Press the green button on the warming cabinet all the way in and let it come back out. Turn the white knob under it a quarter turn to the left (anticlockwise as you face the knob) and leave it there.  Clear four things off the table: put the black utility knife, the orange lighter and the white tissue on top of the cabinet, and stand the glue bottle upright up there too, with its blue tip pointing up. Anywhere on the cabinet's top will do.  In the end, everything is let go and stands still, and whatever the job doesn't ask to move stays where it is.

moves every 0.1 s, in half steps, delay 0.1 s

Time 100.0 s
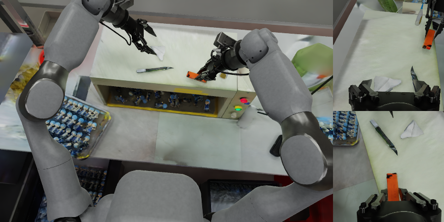C567 R530705370454587518538501593024e578621268 L493695399562578502502501400087e417644312

R495502513 L502486496
R495502511 L502490496
R495504513 L502494496
R495506513 L502496496
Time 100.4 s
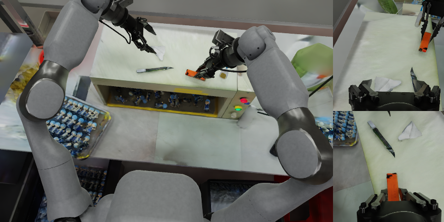C567 R529706373454587518537501593024e577622271 L493694399562578502503501400087e418644312

R495506511 L502496496
R495504511502498502490 L502496498
R495504511
R497504510
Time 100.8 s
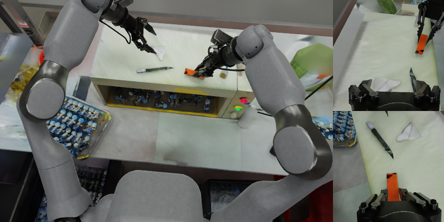C567 R528708374453587518536501593024e576623273 L493693399562579502502501400087e418644312

R499502508
R499504506
R499506506
R497506506
